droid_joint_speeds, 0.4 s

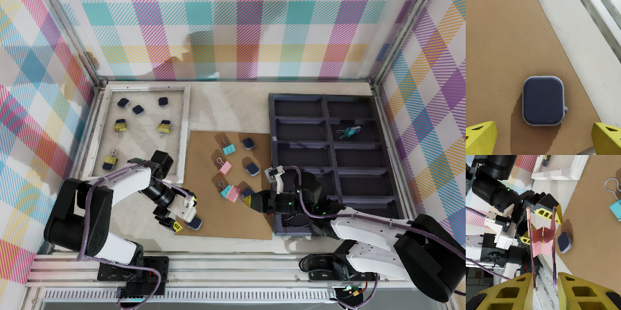R joints 42 65 14 29 -35 53, 163 -30 137, 18 93 -31, 35 -35 -87, 16. L joints -17 84 38 -49 33 104, 153 162 42, -24 -50 -83, -88 48 -3, 70. Camera -167 10 960, 51 0 -86, 0 -100 -1

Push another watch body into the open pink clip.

[0.00, 0.00, 0.00, 0.00, 0.00, 0.00, 1.00, -0.03, 0.18, -0.02, 0.06, 0.00, -0.02, 0.26]
